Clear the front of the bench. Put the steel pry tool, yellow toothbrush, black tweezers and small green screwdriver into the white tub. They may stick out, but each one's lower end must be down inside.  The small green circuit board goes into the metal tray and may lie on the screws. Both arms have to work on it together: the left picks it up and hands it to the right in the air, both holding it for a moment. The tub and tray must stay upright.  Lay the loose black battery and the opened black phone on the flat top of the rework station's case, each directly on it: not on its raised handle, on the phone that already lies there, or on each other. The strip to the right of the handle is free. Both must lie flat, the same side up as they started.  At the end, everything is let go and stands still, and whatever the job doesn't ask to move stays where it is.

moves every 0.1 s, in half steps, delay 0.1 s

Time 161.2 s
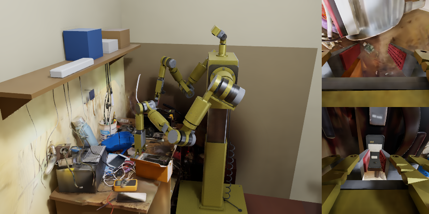C520 R493686774483598503479500402023e548655801 L471730629500600500527500596062e522661576

L500506500
L502504500
L500504500
hold
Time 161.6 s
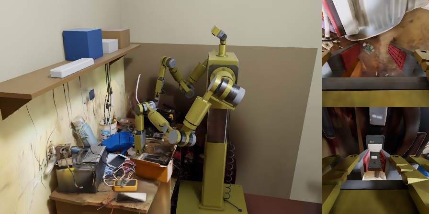C520 R493686774483598503479500402023e548655801 L471731629500600500527500596062e522661576

hold
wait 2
L500504500
L500506500
L502504502
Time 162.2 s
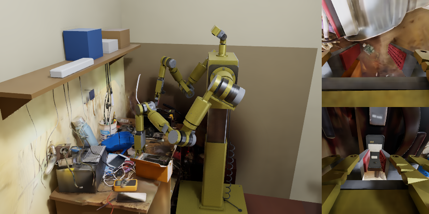C520 R493686774483598503479500402023e548655801 L471732629500600500527500596062e522661576

L502504502
L505502505
L507500509
L508500515
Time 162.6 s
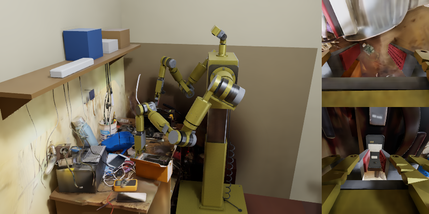C520 R493686774483598503479500402023e548655801 L471732629500600499528501596062e522661576

L513500518
L515500520
L515502522
L516502524
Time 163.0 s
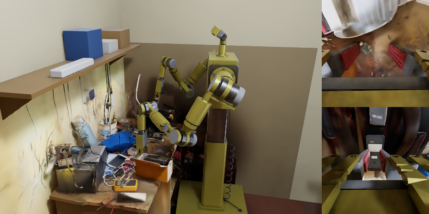C520 R493686774483598503479500402023e548655801 L473732631500600499527501596062e523662578

L513500522
L515500522
L515500520
L513502518
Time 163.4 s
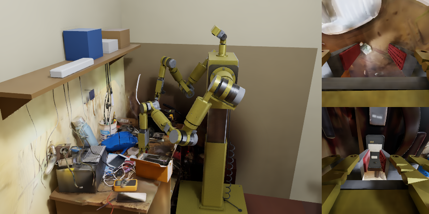C520 R493686774483598503479500402023e548655801 L476732636500600499527501596062e524663581

L510502515
L505496505
L504490501
L499482496
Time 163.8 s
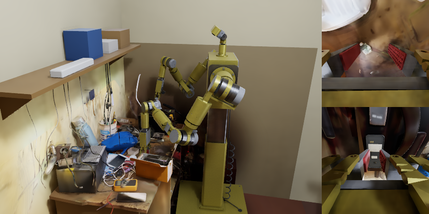C520 R493686774483598503479500402023e548655801 L478732639500600499528501596062e524663583

L495476497
L491482495500484500495
L491492491500470500495
L495498497500482500495
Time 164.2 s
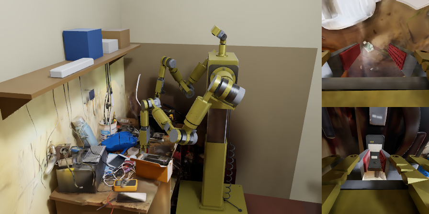C520 R493686774483598503479500402023e548655801 L478728638500600500520500598060e523663583

L493498497500482500492
L493496493500476500492
L493496495500480500492
L493496497500480500492
